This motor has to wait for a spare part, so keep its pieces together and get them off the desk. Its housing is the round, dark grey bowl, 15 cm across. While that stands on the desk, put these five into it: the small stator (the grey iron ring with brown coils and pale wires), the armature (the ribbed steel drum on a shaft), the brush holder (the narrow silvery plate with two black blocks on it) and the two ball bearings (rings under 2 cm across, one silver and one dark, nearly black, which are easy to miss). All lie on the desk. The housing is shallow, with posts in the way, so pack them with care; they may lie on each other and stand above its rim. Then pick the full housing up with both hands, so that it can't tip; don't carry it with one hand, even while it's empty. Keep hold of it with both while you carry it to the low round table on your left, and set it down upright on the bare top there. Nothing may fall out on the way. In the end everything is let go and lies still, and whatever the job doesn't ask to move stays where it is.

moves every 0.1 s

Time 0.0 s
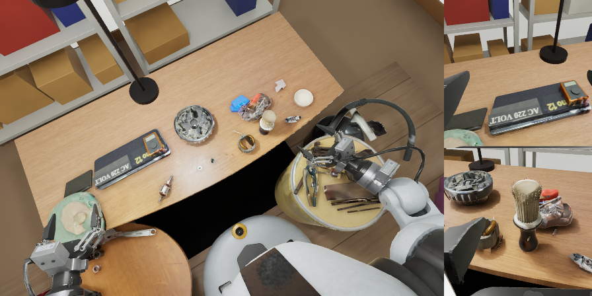C574 R564677310429525566568501573099e639631178 L409647253478529593597498524099e476657114

R501501502500498499500
R501503504499496498500
R504507512499490495491
R506510517498485492491
R510513524498482489485e538496564
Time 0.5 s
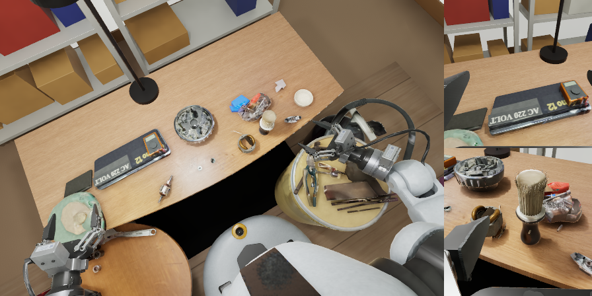C574 R564680314421533552554498584090e648631192 L409647253478529593597498524099e476657114

R510515525498480488490
R512516527497479488485
R512516528497480488489
R512516529497480488484
R511517526497479489489
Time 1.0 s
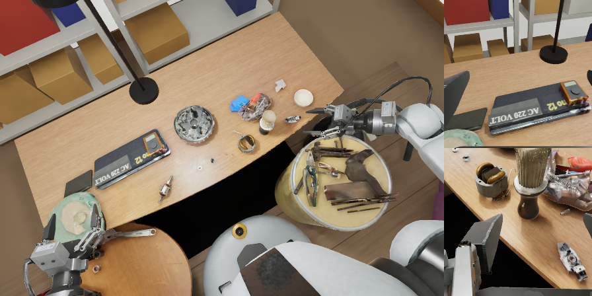C574 R568687325416552517517495598069e660624231 L409647253478529593597498524099e476657114

R511517526497479489485
R510519524497480488489
R508520521497480487485
R508521518497480487489
R505532520498488492493
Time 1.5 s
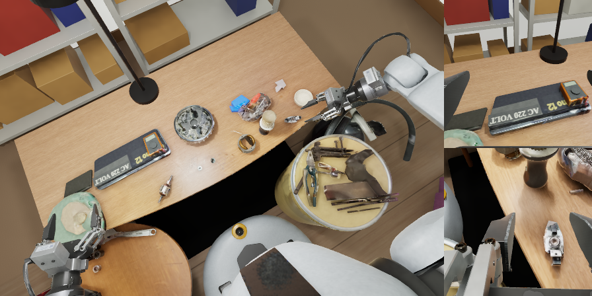C574 R571696335427567486481500598048e655614266 L409647253478529593597498524099e476657114

R497543524499496497500e469551522
R491536517
R494523509
R498510504
R499503501e498499503
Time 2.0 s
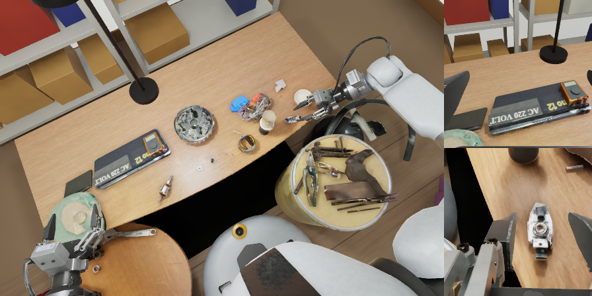C574 R568709340428568484479501598047e647628271 L409647253478529593597498524099e476657114

hold
hold
hold
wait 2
R500507501500501500500
R499514500500503500500
